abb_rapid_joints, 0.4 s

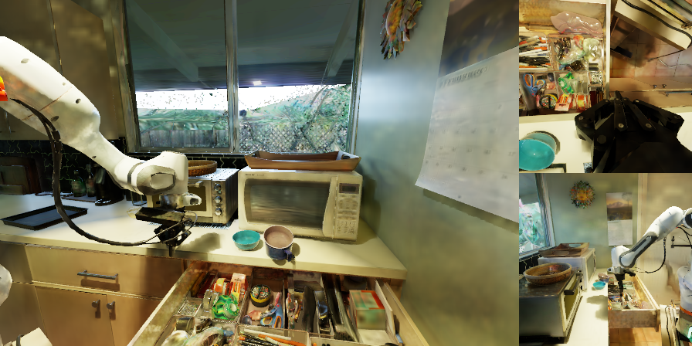R joints 15 -12 -18 -146 -1 131 -23, 415 -13 293, -9 5 -99, -35 94 8, 0. Camera 25 -580 689, 86 48 -19, 49 -87 0
MoveAbsJ [15.2,-11.7,-18.2,-145.9,-0.6,131.0,-23.1], vmax, fine, tool0;
g_MoveTo 0.0;

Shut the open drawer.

MoveAbsJ [10.9,-10.6,-24.7,-147.3,0.5,130.2,-33.9], vmax, fine, tool0;
g_MoveTo 0.4;
